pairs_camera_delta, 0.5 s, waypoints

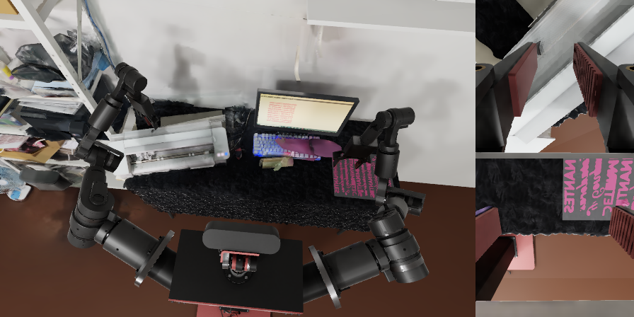R 471 33 1277, -3 45 89, 100 9 -2, 86. L -394 -157 1340, 2 42 91, 82 51 -25, 31. Camera 1352, 2 -46 -89

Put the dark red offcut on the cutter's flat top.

L: position x=+61 y=-17 z=-96 rotation rx=+0.1 ry=+0.1 rz=+0.0 grip=+11
